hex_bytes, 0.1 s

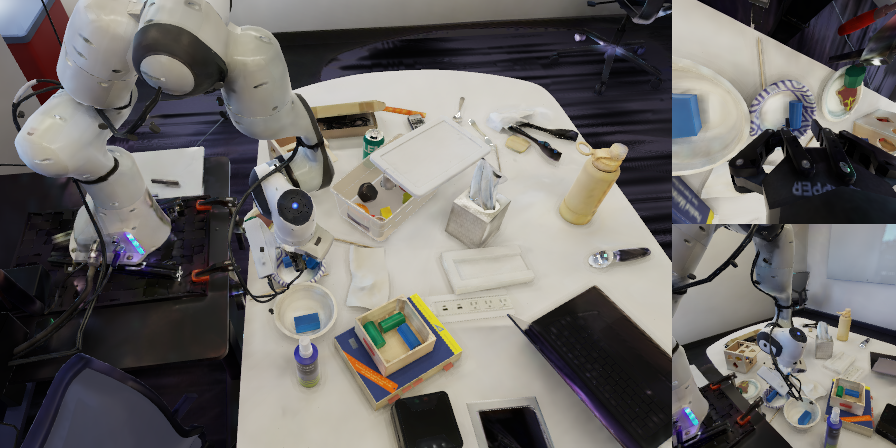R -109 1008 720, -11 94 34, -30 -35 89, 41. Camera 1087, 0 78 63, 100 0 0

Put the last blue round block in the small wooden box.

7FE80384C8027F67FD88B
